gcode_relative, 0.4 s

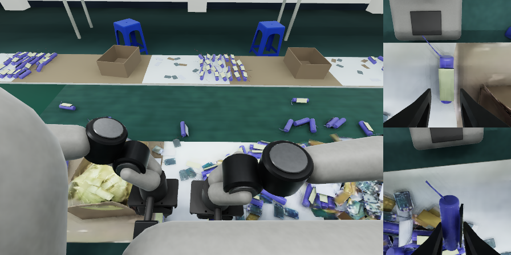R 232 8 74, 8 0 -100, 6 100 0, 23. L 237 137 48, -15 0 -99, 1 100 0, 32. Base. Camera 64 59 526, 70 -1 -72, -1 -100 0

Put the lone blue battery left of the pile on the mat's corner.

T1 G91 G1 X3.5 Y0.3 Z-46.7 A-0.8 B-1.7 C0.1 S17.5
T2 G91 G1 X54.2 Y2.4 Z77.1 A-19.0 B-3.3 C1.8 S40.7
